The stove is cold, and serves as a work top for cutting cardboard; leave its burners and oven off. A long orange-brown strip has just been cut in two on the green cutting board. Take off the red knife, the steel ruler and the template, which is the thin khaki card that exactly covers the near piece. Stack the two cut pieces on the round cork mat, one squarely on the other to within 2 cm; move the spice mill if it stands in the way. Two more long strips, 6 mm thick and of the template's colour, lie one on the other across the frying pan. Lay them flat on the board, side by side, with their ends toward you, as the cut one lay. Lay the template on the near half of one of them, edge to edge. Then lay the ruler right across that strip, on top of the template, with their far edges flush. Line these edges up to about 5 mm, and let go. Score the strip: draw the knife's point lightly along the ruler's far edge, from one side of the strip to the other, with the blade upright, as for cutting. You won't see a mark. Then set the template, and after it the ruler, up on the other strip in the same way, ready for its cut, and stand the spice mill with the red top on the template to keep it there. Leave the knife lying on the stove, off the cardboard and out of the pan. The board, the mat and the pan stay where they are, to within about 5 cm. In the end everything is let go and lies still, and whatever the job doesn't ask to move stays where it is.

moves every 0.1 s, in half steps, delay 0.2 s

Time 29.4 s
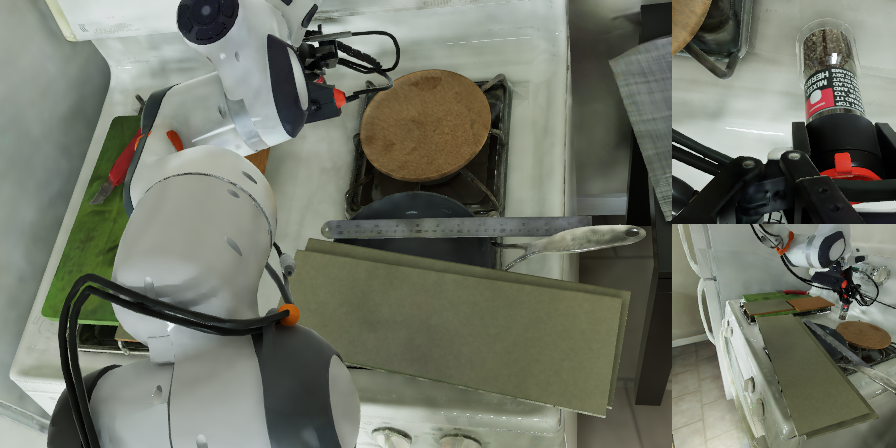C557 R426704430501587550400501500041e434625282

R498498493
R498500493
R498500493
R498500493
R498500493500496503526
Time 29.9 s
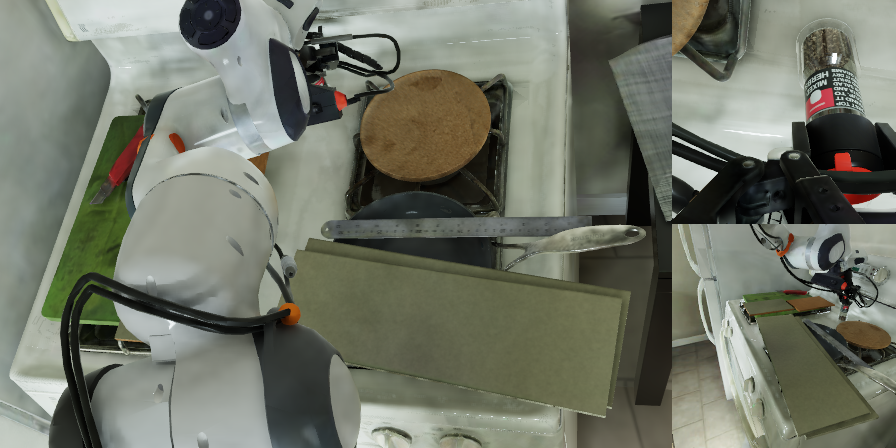C557 R426704431501586550400501500041e434626283

R498500493500496503526
R499500492500496503526
R501498493499498502519
R502494494500498500510
R501490496
